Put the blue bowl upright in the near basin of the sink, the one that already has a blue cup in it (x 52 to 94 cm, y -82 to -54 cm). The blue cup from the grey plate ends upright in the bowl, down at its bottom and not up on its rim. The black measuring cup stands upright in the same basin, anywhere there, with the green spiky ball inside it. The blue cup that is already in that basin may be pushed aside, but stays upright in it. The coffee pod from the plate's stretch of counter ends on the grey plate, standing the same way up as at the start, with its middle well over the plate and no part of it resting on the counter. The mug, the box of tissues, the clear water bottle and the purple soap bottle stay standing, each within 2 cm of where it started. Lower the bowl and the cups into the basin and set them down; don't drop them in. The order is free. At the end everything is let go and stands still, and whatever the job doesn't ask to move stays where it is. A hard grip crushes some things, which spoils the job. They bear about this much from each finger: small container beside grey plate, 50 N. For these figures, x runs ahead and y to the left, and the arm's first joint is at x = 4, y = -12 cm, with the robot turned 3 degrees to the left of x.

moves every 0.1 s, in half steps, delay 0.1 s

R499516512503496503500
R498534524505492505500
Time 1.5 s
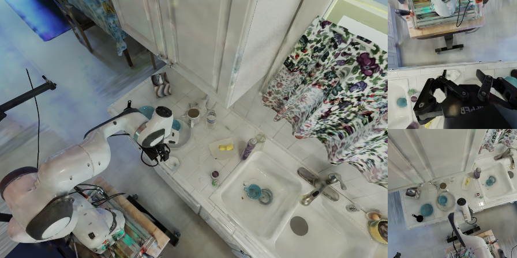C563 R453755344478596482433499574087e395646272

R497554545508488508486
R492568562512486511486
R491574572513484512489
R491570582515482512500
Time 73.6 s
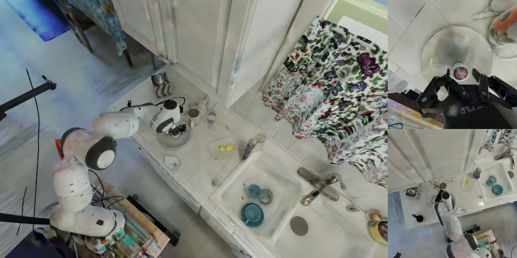C563 R473799397500600500600500508069e407670320

R495494497
R495494497
R495474497
R495456495
R506424479498492501500
R514400460496486501500
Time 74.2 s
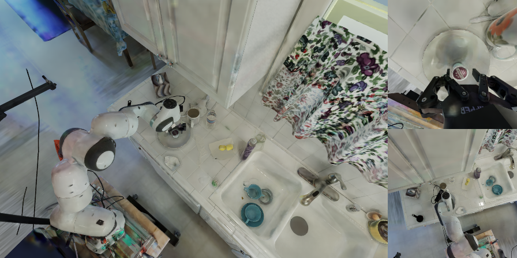C563 R473796398500600502600500508069e407668319

R534424434494474498500
R545458415494468498500
R549494401494462498500
R550516395492460500500
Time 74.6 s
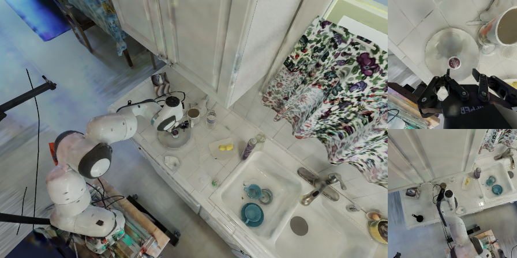C563 R479785391499600503597500522069e408663312

R552518398494460498500
R552514404495458497500
R553508408497458495500
R552506410497458495500
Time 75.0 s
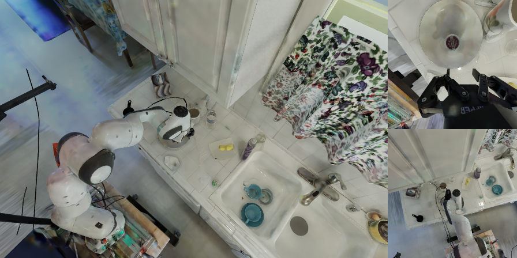C563 R488787377498600501591502542069e411662308

R552502412497458495500
R550502412497458495500
R550502412497458497500
R550502412497458497500
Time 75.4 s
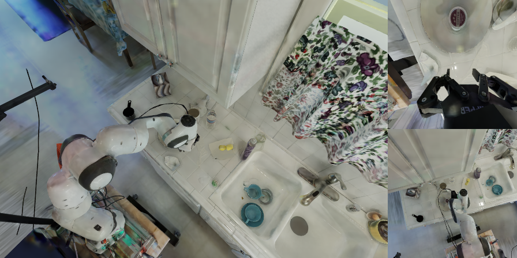C563 R496787365498600501580501559069e415660304

R552500412497458497500
R552500412497458497500
R552500412497458497500
R549502414497458497500
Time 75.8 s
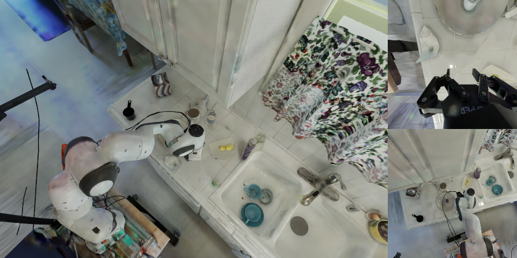C563 R505787353498600502567500575069e418660301

R549502414497458497500
R549502414497458497500
R549500414497458497500
R551500416497458497500
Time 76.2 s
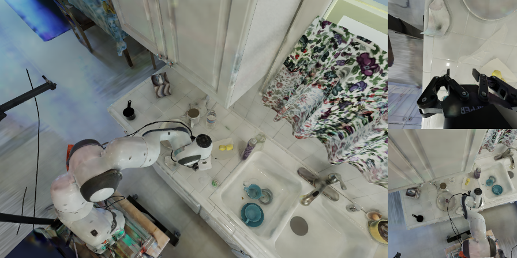C563 R512787342498600502552499585069e421660298

R551500416497458497500
R551498422494458498500
R539498444494470498500
R537498452494474498500
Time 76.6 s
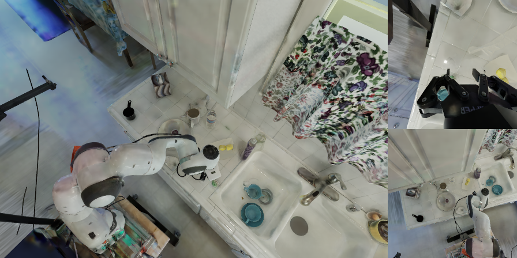C563 R520787328499600502532498595069e425660294

R531502459494476500500
R531504459494476500500
R529504460494480500500
R522506471493486502500
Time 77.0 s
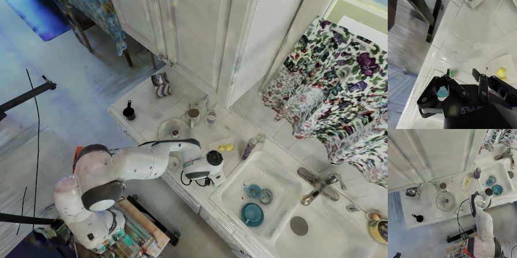C563 R524786323500600503522497598069e426660292

R519508474491488502500
R518508478491488502500
R518510478491488502500
R521510476491490502500
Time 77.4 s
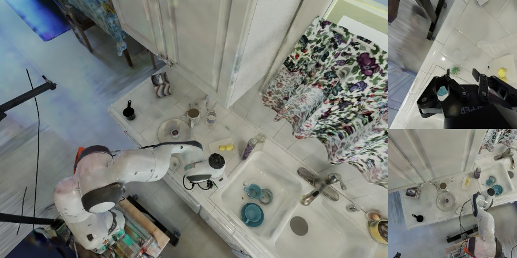C563 R526785321500600503517497599069e427660291

R521512475491490502500
R522512473491490502500
R518512478491492504500
R515512483491494504500
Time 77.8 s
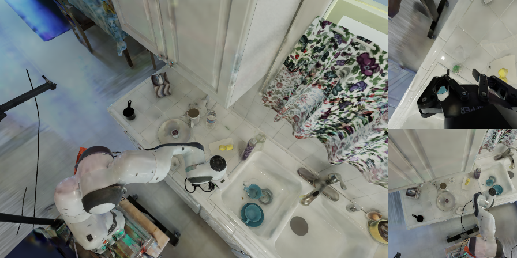C563 R527785318501600503513497599069e427660291

R513512489491496504500
R511512490491498502500
R511514490491498502500
R509514488491498502500
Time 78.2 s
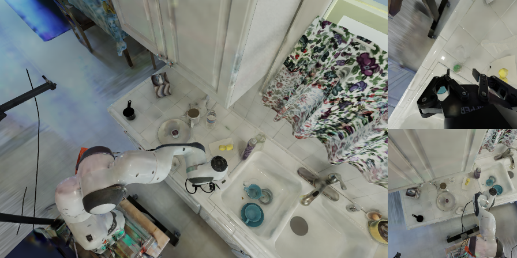C563 R528785318500600503512497599069e428660291

R509512490493498502500
R508508494
R505504495
R502500499
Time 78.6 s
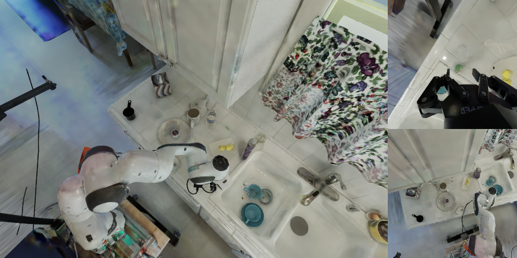C563 R529787317499600500510500599069e429662292

hold
R498496501
R498496501
R498496499
R496498499
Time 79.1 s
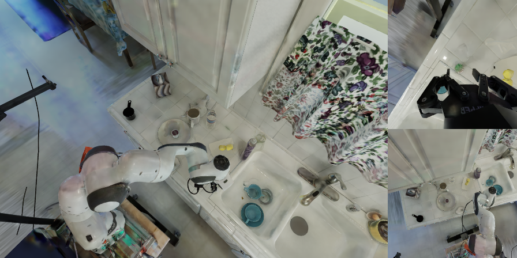C563 R529787317499600500510500599069e430662292

R496498499
R496498499
R496498499
R496498499
R496498499
R496498499
R496498499
R496498499
R496498499
R496498499
R496498499
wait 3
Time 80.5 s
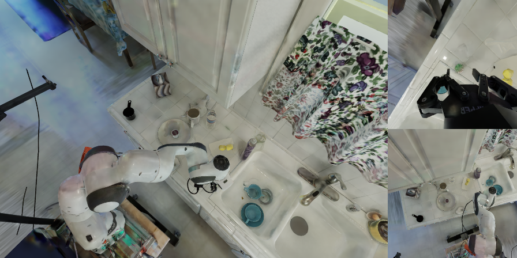C563 R529787317499600500511500599069e430662292

hold
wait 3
R506518502
R510534503
R516552502
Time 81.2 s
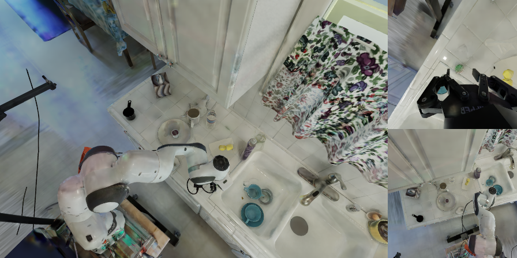C563 R528787317499600500511500599069e430662292

R524568504
R529574508
R533576509
R534572511
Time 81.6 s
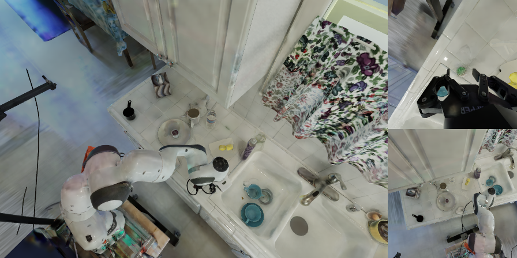C563 R528795316498600498511502599069e432665294

R538566512
R538554512
R536544512
R534536513
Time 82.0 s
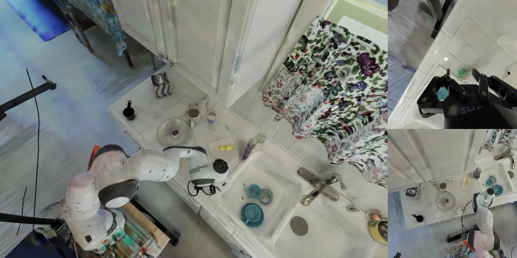C563 R529801315498600498512503599069e435668296

R532530512
R529526514505498497460
R528522513505498497460
R528520513505498497460
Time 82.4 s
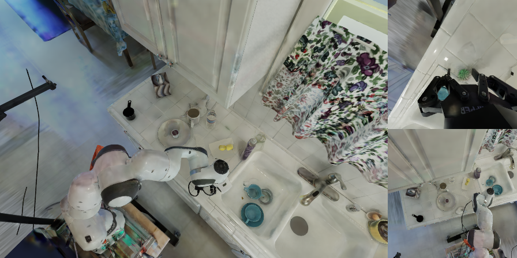C563 R530803315498600497512503599057e437669296

R528520513505498497460
R526520513505498497460
R523518508503498497461
R517514505502500499469
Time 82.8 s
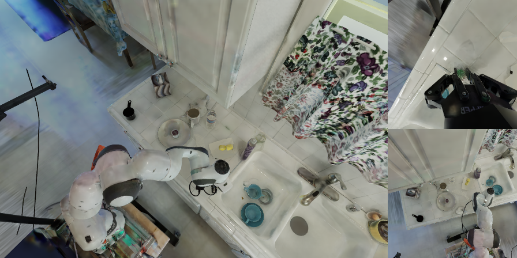C563 R531803316498600499511501599029e437670297

R510514503501500498472
R504514501500500500472
R500514500500500500472
R500514500
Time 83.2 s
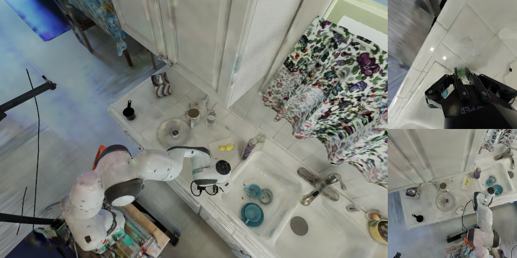C563 R533803317499600500511500599028e437670297

R498514499
R498514499
R498514499
R490500508
R482486514
R463456530
R445424544
R435406545
R424396536
R426406516
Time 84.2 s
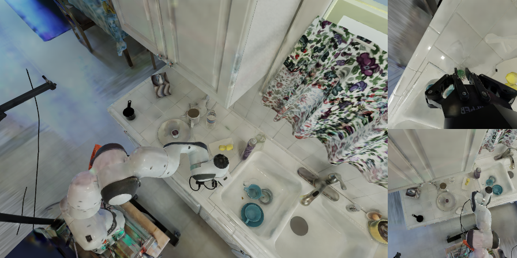C563 R530796326501600502510498600028e434667297

R431418503495504503490
R443444489495504505490
R453464483495504505490
R460478479493504504490
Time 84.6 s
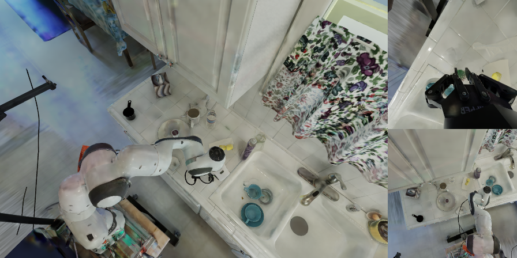C563 R526787329500600503510497599028e429663295

R464484478493502502490
R468484481493502502490
R470482482495502503490
R472480487
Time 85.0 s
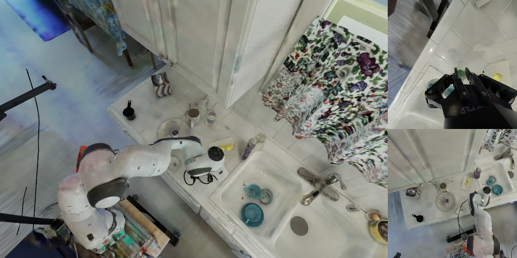C563 R525788328500600501510499600028e428662294

R480482491
R487488495
R494496498
hold
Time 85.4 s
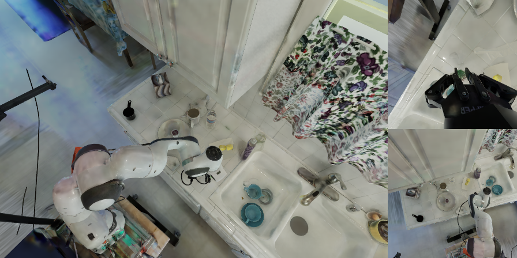C563 R521785327499600500511500599028e425660293

R504506501
R506506502
R508504502
R508504502
R508504502
R508504502
R508504502
R508504502
R508504502
R508502502
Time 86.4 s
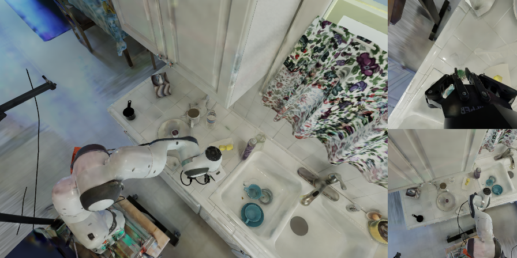C563 R521785326498600500511500599028e425659293

R508502502
R506500502
hold
hold
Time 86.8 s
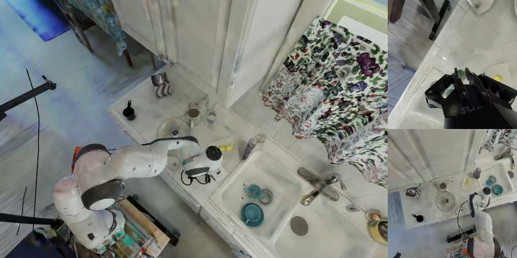C563 R522785327499600500511501599028e425660293

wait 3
R484500512500492500490
R469500525500484500490
R448498542500474500490
R428498554500466500490
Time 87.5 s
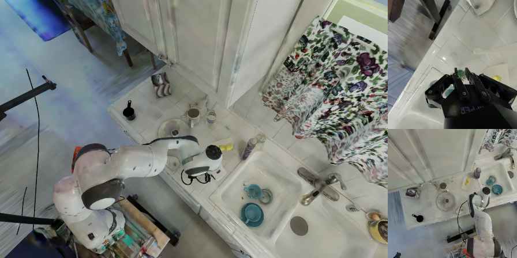C563 R520786329499600499506501600028e424660294

R414496558500460500490
R408490559502456499490
R407486556502456499490
R408484552505456497490
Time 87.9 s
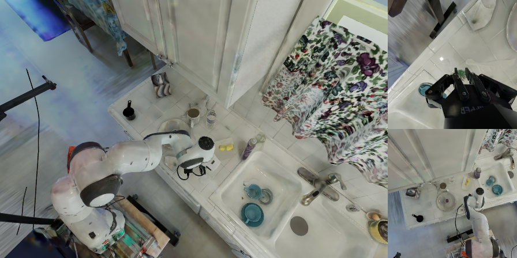C563 R510787339498600498487502599028e421659295

R408484550505456497490
R406486550505456497490
R406486550502456499490
R408486550502456499490
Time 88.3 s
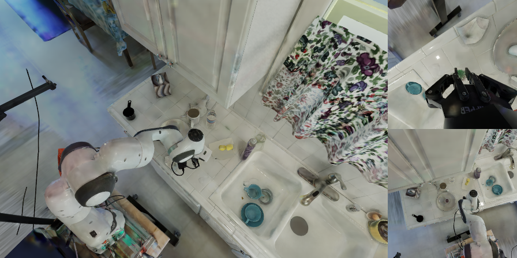C563 R499786348498600498467501594027e417657294

R408488550502456499490
R410488551503454497490
R411488549505454497490
R411488549505456497490
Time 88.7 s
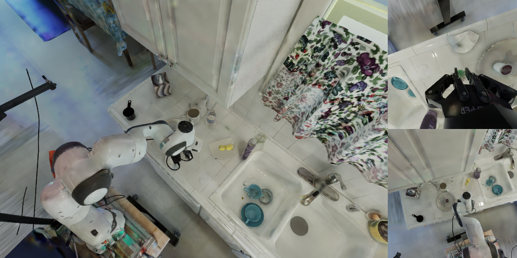C563 R489786357498600498450501587027e414655295

R413488550504456499490
R413486548502456499490
R415486548502456499490
R413488548502454499490
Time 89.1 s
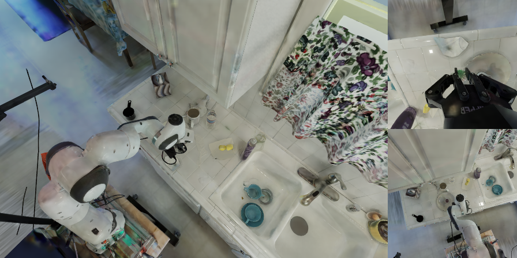C563 R476785367498600498432500573027e410655296

R413488548502454499490
R414488546502454499490
R416486546502456499490
R418486547502456499490
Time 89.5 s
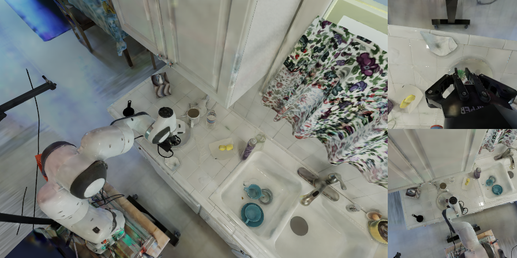C563 R465785376498600498418500557027e408655297

R419486549503456497490
R420486552503456497490
R422484554502456499490
R423486556502454499490
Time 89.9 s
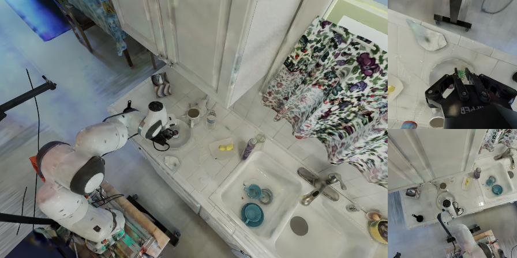C563 R453785384499600499408499539027e405655299

R425488557501454498490
R427490557501454498490
R427494559499456498490
R427496559498456499490
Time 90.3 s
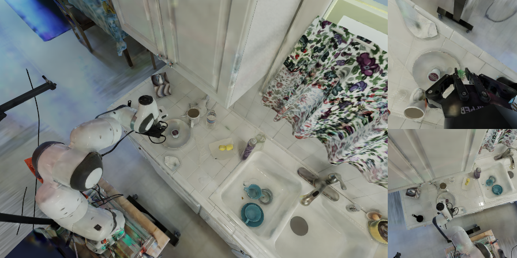C563 R443783392500600500402500521027e403655300

R427498559498456499490
R427500559498456499490
R429500560496454499490
R427498559496454499490
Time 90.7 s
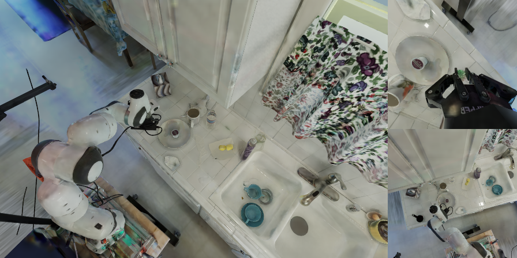C563 R432783401500600501400500501027e401656304

R428498562496454499490
R428498564498456499490e501522535
R428498564498456499490e503524536
R428498564498456499490
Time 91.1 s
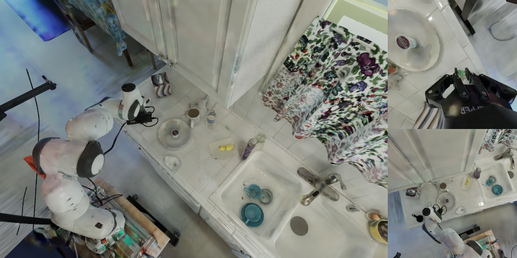C563 R419782411500600500403500477027e400659309

R430498562498456499490
R432498563498456499490
R431498565498456499490
R429498566498456499490
